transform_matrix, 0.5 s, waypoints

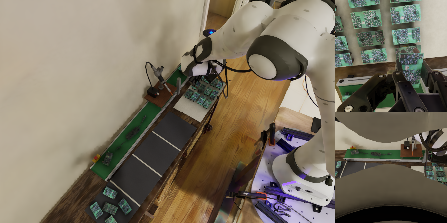R 549 -245 136, 9 -3 -100, 17 99 -2, 31. Camera 311 430 993, 27 -43 -86, -85 -53 0
matrix: -0.981 0.170 0.088 0.549 0.168 0.985 -0.034 -0.245 -0.093 -0.019 -0.996 0.136; gripper: 0.031

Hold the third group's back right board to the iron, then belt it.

matrix: -0.977 0.198 0.080 0.605 0.197 0.980 -0.019 -0.293 -0.082 -0.002 -0.997 0.134; gripper: 0.000
